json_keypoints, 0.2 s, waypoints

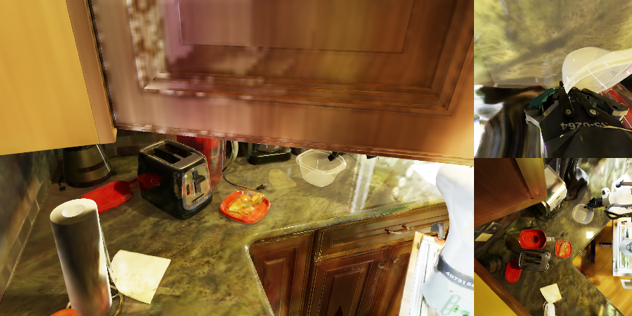R 445 -340 78, 58 -1 -81, 30 93 21, 12. Camera 175 780 678, 47 -74 -48, -84 -54 0
{"arm": {"points": [375.2, -338.2, 175.8, 440.4, -354.7, 75.1, 450.3, -324.4, 81.8]}}

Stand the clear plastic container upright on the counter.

{"arm": {"points": [372.7, -332.7, 161.7, 441.2, -343.4, 63.0, 448.4, -321.7, 68.5]}}
